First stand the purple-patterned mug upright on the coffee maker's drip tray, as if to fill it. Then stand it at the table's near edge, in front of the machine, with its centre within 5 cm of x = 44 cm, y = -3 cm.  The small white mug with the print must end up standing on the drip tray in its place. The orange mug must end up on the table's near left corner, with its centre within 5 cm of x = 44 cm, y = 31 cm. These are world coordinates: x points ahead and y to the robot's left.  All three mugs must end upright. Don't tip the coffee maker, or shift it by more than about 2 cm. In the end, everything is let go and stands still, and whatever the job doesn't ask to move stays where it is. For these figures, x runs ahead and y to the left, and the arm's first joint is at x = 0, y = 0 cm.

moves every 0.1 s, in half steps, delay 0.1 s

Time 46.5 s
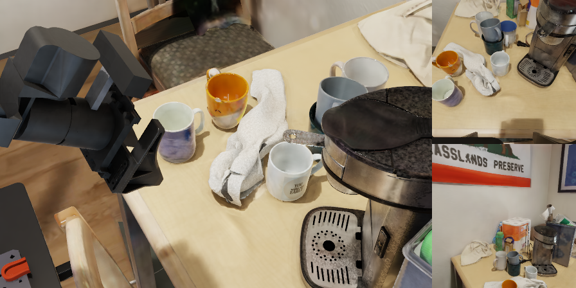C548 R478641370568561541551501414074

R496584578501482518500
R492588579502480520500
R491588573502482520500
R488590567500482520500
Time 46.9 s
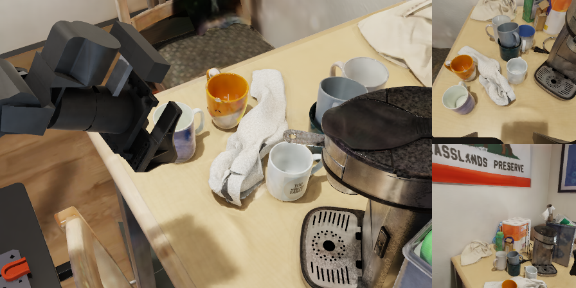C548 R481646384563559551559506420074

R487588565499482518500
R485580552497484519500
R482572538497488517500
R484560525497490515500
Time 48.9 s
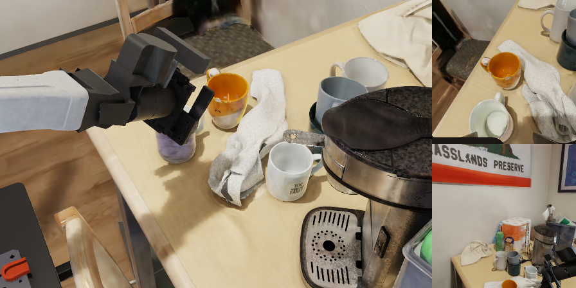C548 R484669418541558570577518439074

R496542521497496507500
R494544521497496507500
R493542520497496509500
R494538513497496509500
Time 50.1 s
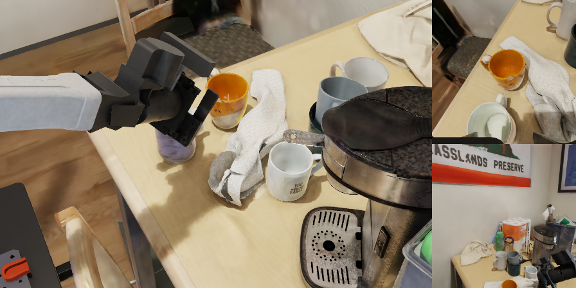C548 R485674421538560571578520441074

R496504499
R498504498
R498504498
R500504498
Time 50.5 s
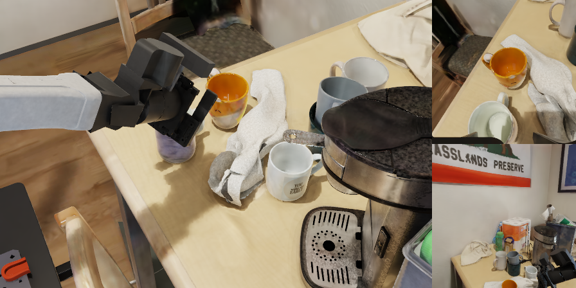C548 R484674422537560571578520441074

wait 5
R505514507500500500483
R513524516500500500483
R521532527500498500483
R525524534502498498494
R525506536505498495494
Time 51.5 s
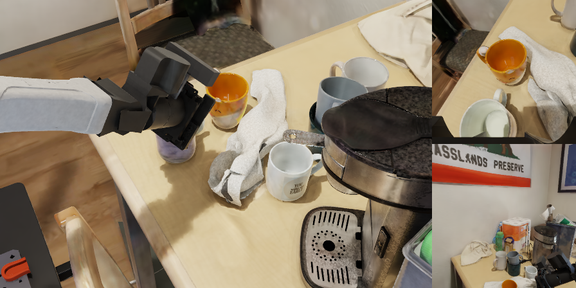C548 R486682423535563569578521441040

R520492529507498493505
R516490523507498493500
R516494521505498495500
R514498520503498495500
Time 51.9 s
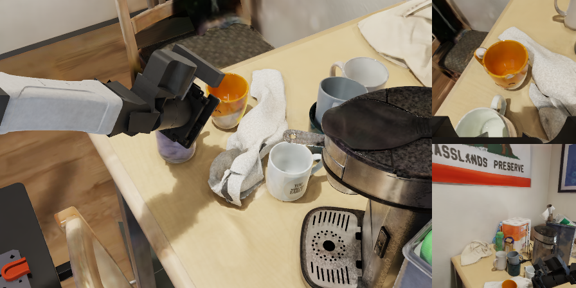C548 R487684426536562570578521441046

R514500520503498495500
R511496518505498495500
R513494518505498495500
R511494516505498495500
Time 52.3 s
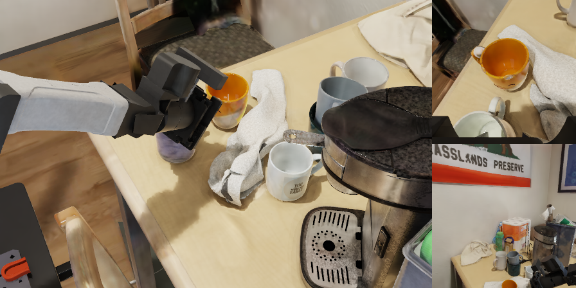C548 R488686427535562570579521442046

R511492516505498495500
R510490512503500495469
R508486513503500495469
R510484510503500495483
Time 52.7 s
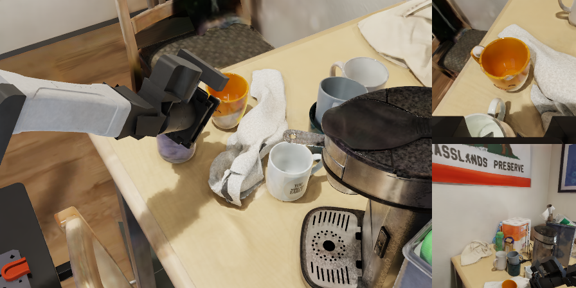C548 R488687429535561571579521442014

R509490506
R509490506
R509492504
R509492503501500496485
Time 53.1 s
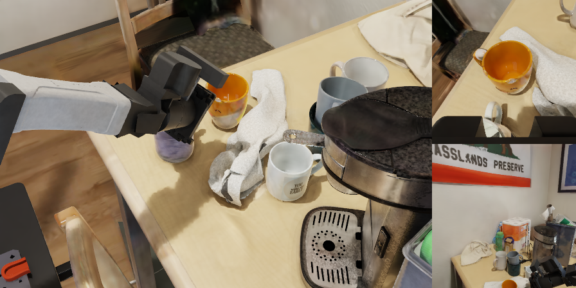C548 R488687429535561571579521443015

R508494501501500496485
R506494501502500498487
R504494501502500498488
R502496502502500498488
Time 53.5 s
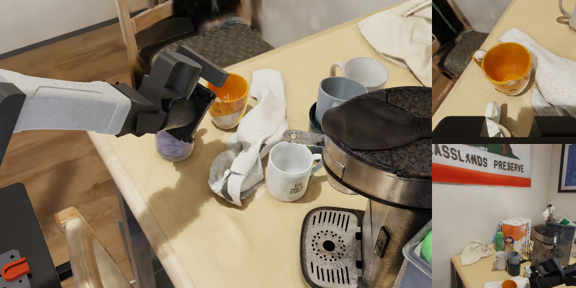C548 R489686430536561571579520443012

R502496502
R502496500
R502496500
R500496500
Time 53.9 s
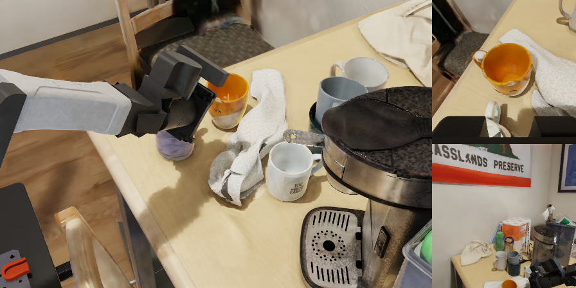C548 R489686430536560571579520443012

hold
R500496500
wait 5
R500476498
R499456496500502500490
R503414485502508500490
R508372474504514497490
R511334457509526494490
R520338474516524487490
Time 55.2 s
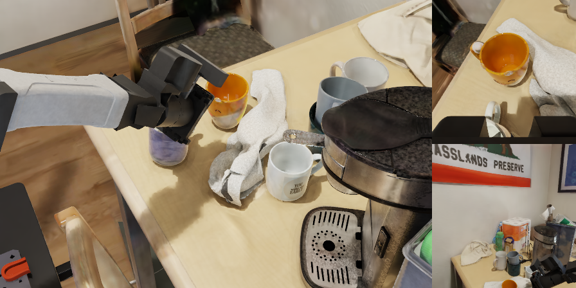C548 R487684425534568565577520439012

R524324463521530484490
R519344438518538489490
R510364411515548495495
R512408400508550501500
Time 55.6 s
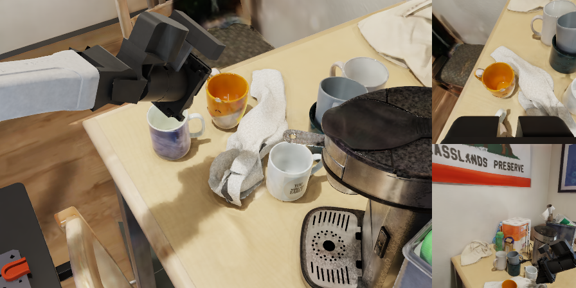C548 R489660420547559565569521431000

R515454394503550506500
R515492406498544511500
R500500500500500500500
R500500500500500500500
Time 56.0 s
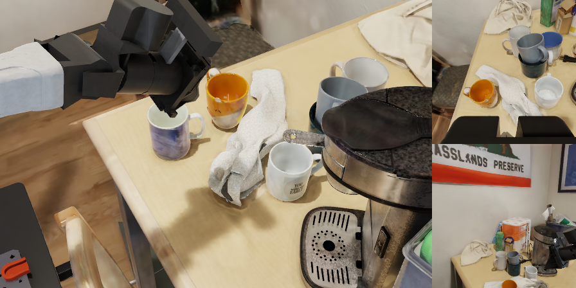C548 R493648408561555557554524419000

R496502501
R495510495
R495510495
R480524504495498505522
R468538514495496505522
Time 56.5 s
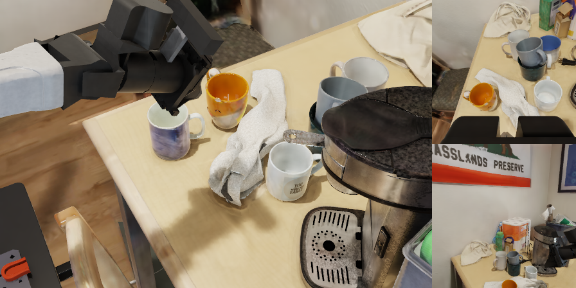C548 R494647408562553558555524420002

R449558521493494505540
R433580524488492510540
R434584516486494511535
R442578517489496508518
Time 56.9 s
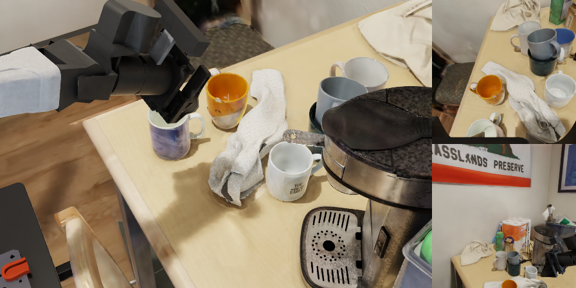C548 R487653414558554560559523423062

R450582515489498508500
R452584513487498508500
R462574505487500508500
R474578503486500511500
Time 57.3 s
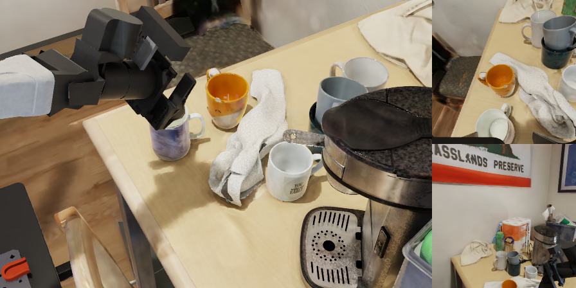C548 R480659419556554562562522425073

R482582501486502511500
R484582503486502511500
R482578499486500511500
R483572497487500508500
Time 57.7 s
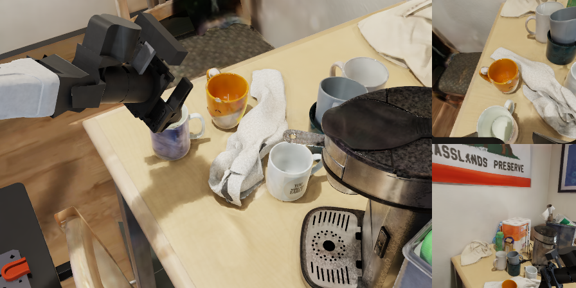C548 R479664421555556562563521425073

R484562493487502508500
R486560492487502508500
R488560492487502508500
R493562493489502508500
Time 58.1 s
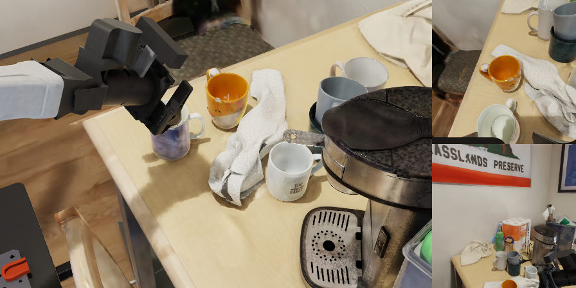C548 R479667423554557562563521425073

R493560495489500508500
R491558494489500508500
R490552490489500508500
R488546490489500508500
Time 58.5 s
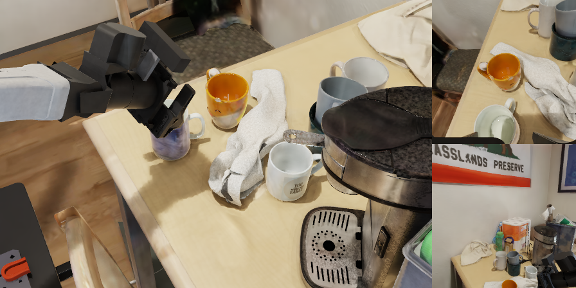C548 R479670423554557561563521425073

R488542490489500508500
R488542490489500508500
R488542490491500508500
R488540490491500508500
R488536490491500506500
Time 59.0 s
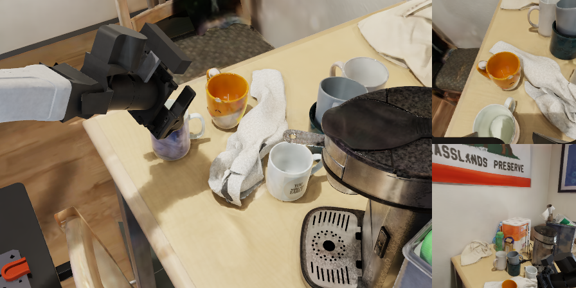C548 R479671423554558561563521425073

R490528490493500505500
R493518493
R495508497
hold
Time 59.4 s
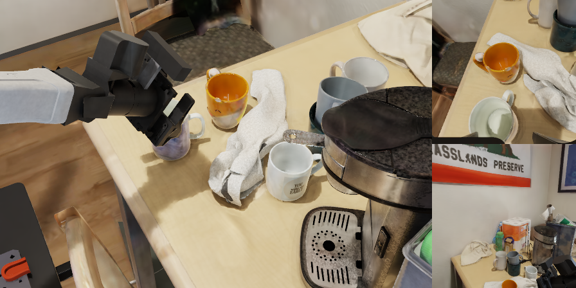C548 R478675422552561559563520425073

hold
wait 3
R513510506500502500484
R523520512500502500484
R534526520502502498483
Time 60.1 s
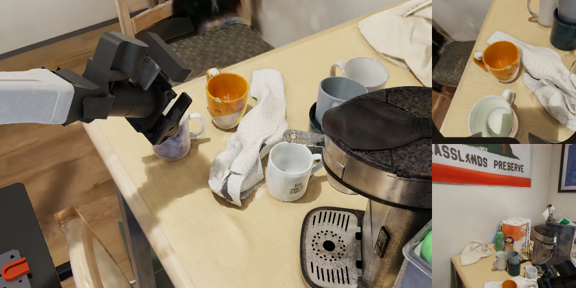C548 R478677422552563558562519424057

R546514528505502495493
R548494532509502492495
R541488525507502493505
R538484519509502492500
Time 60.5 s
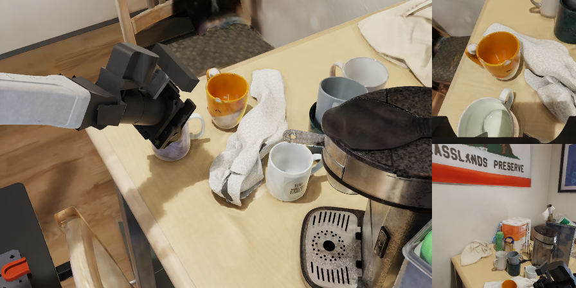C548 R480685425551564557562519424046

R538484519508502490500
R538486518507502493500
R537486516507502493500
R537482514507502493500
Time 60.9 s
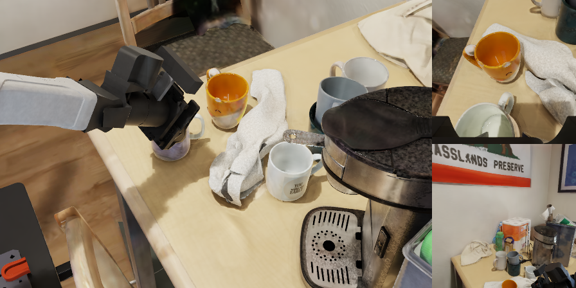C548 R482686427552563558562519424045

R535486514507502493500
R535488514507502493500
R533486512505502493500
R528484509505502493469
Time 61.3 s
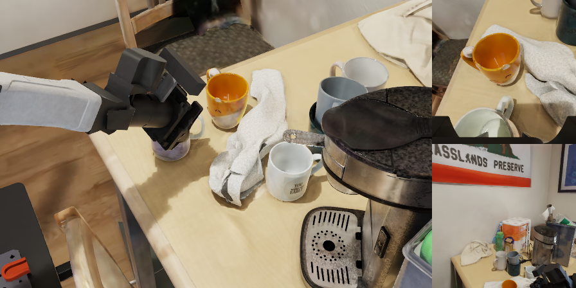C548 R483688428552562558562520424045

R528482507505502493469
R525484504503502495483
R521488504
R521488504
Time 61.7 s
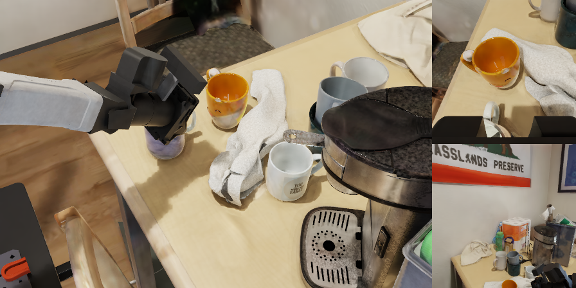C548 R484687429553561559562520424015

R519488503
R516490499502500498485
R512490500502500498485
R505492503502498498488
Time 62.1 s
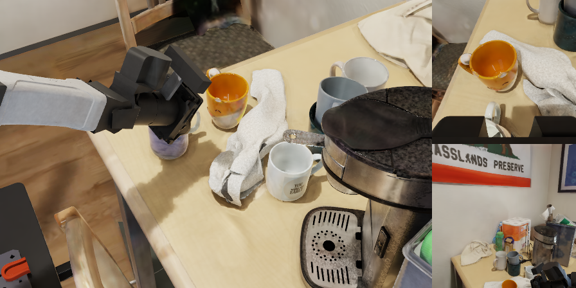C548 R486687428554561558561520423013

R499492506502498498488
R499492506502498498488
R499492506
R499492506
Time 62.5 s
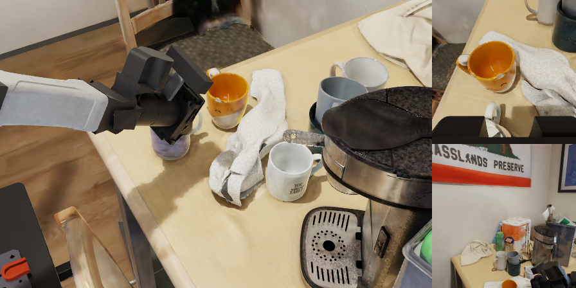C548 R487687428554561558561519423012

R499492506
R499492504
R499494504
R499494504
R499494504
R499494504
R500494502
R502494502
R502494502
R500494502
R500494502
R500496502
R500496500
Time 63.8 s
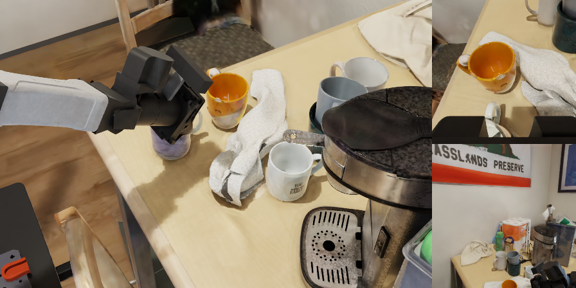C548 R487687428554560558561519423012

R500496500
R500496500
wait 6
R500478498
R500458498
R502420487502506500490
R504380479506510497490
R509344460511518494490
R516358475516516489490
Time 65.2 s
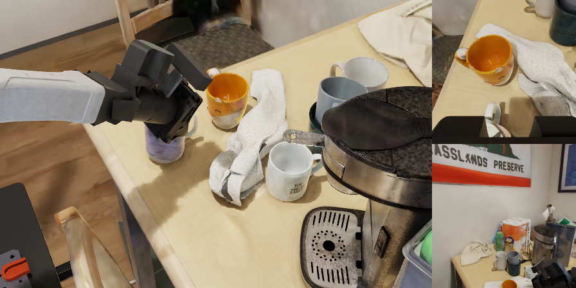C548 R484683425552566554560517422012

R521356460518524489490
R519378427513532494490
R514390396510540498490
R521402392511542496490
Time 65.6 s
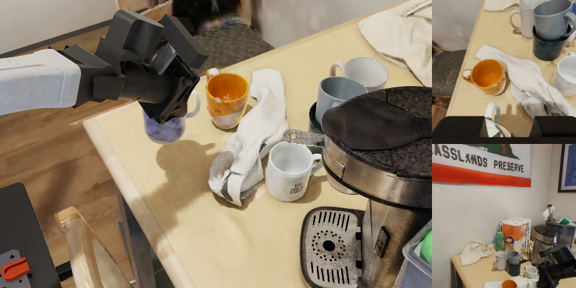C548 R486664418559562552553519417012

R520422397511540496490
R514452400506536501490
R503488426501526506490
R511498427501526506490
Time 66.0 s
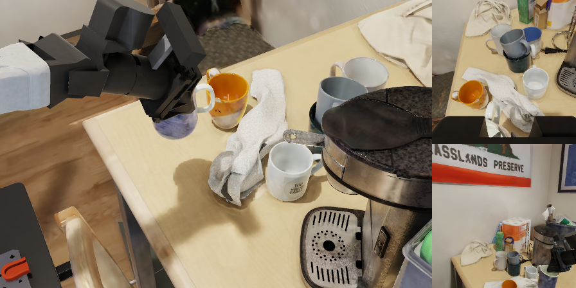C548 R491650404570556544538522410012

R519496423503528506490
R526490408505532505490
R538488406506534501490
R543494411506534501490
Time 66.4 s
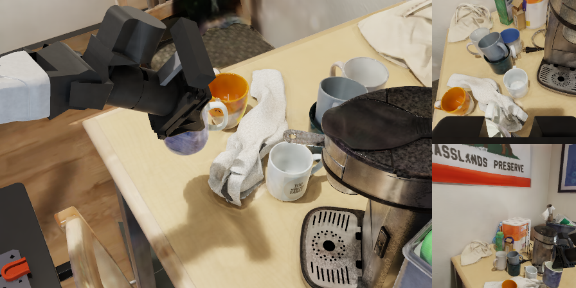C548 R496649394574558535526524406012

R544504417505532503490
R546510420505532503490
R551516422505532503490
R552520430505530503490
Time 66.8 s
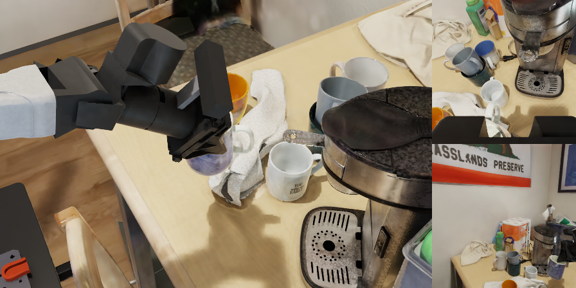C548 R505648381579557524511526404012

R536522453505522503490
R532530464503518506490
R531530470503516506490
R531532470503518506490
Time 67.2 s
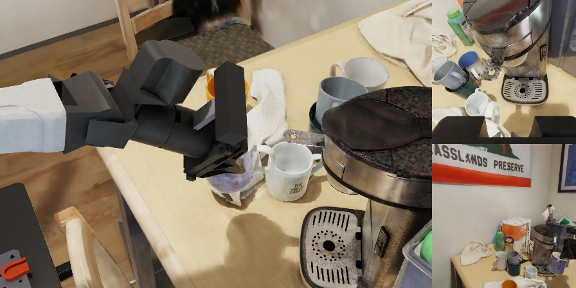C548 R511650372581556517501528404012

R531528470503516504490
R526520477502514502490
R521516482502512502490
R519518482502512502490
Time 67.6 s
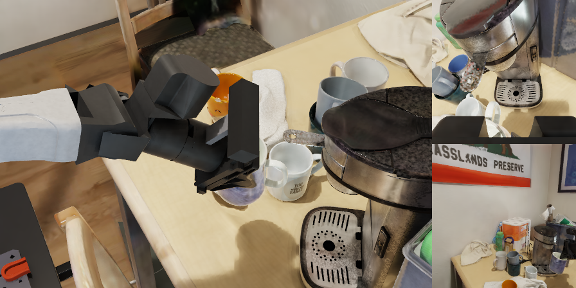C548 R515652369582557513495528404012

R519520484502512502490
R521520482503512504490
R519522480503512504490
R517520483503512504490
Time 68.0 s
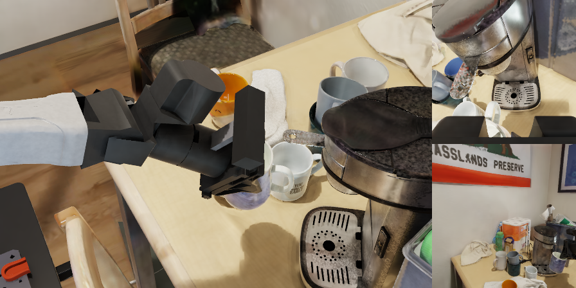C548 R517654367582557511493528404012

R514512489502510502490
R511510492502508502490
R509508494502506502490
R509506494502506502490
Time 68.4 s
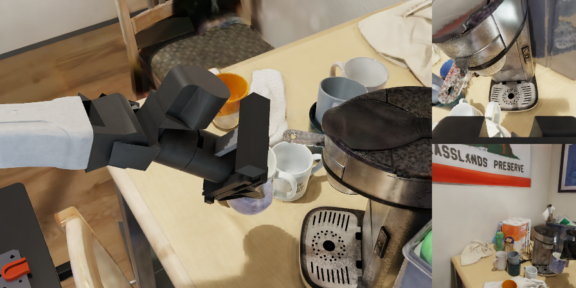C548 R517655367582557509491529405012

R509506494502506502490
R509506494502506502490
R509506494500506500490
R505502495
R504498497
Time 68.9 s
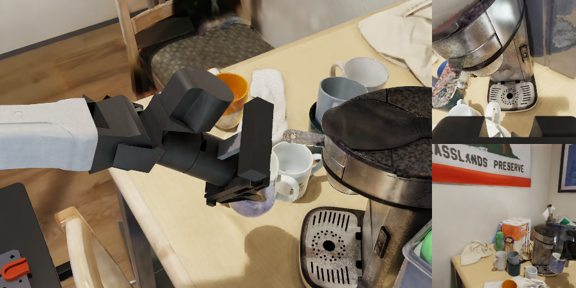C548 R518656366581558508489529405012

R502496500
R502496500
hold
hold
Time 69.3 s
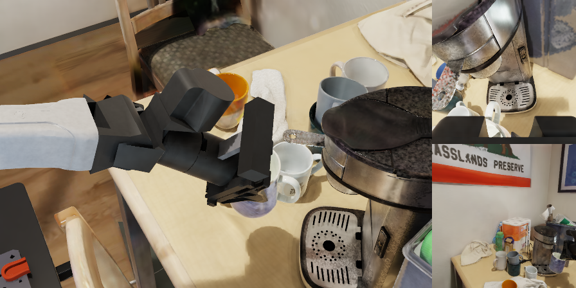C548 R519656366582557507488529405012

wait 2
R513510492502502500490
R523520484502506500490
R539536469502512502490
R547550457501516504490
